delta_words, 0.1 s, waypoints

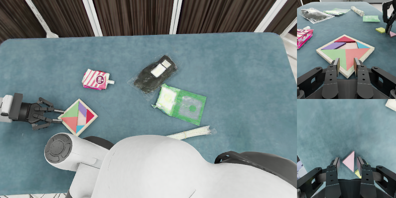R -210 810 73, 0 100 0, 27 0 96, 36. L -371 806 250, 90 45 0, 0 0 -100, 29. Camera 833, 0 93 37, 100 0 0

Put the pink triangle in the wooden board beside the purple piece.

R tipaway 0 close 36 L left 2 down 8 near 2 ccw 1
